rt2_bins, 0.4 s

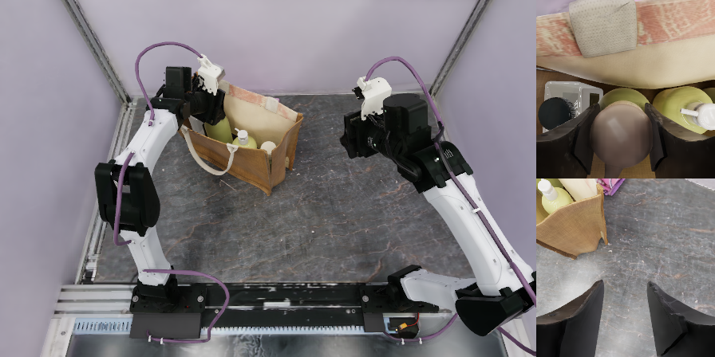R 306 -165 343, 78 37 -50, 43 -90 0, 43. L 509 189 204, 66 -44 -60, -56 -83 -1, 47. Camera -171 18 979, 50 2 -87, 0 -100 -2

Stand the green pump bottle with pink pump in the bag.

0 128 128 128 128 128 128 126 128 129 116 128 130 128 251
